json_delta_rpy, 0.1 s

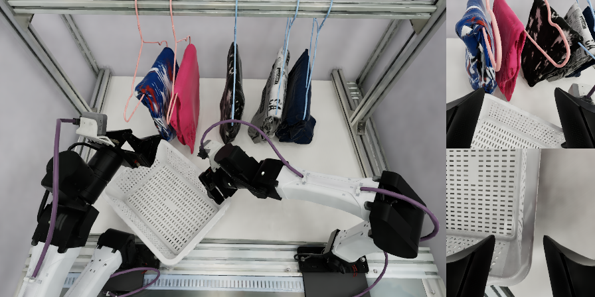R 187 41 122, 32 59 -74, 78 -61 -14, 60. L 234 221 331, 93 -36 -3, -34 -91 25, 86. Camera -116 12 859, 51 1 -86, 1 -100 -1

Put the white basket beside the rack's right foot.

{"right": {"position": {"x": 5.2, "y": 9.0, "z": -9.5}, "rotation": {"roll": 0.6, "pitch": 1.0, "yaw": 0.2}, "grip": 0.69}}
